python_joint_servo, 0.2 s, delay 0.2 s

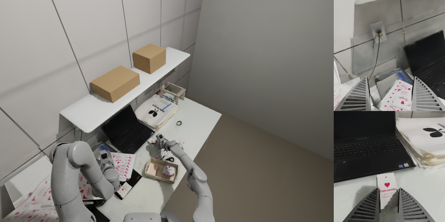R joints 5 -18 -65 -51 47 -32 13, 754 7 46, 55 46 -69, 64 -77 0, 41. L joints -96 10 170 -163 -164 -74 57, 469 353 328, 70 52 -49, 49 -85 -20, 99. Camera -63 -61 1311, 70 -3 -72, -1 -100 3
right.servo_j([0.093, -0.308, -1.127, -0.886, 0.820, -0.560, 0.222])
right.gripper.move(0.041)
left.servo_j([-1.674, 0.167, 2.965, -2.848, -2.867, -1.300, 0.988])
left.gripper.move(0.099)

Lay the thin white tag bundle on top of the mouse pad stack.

right.servo_j([0.091, -0.326, -1.121, -0.915, 0.827, -0.572, 0.218])
right.gripper.move(0.038)
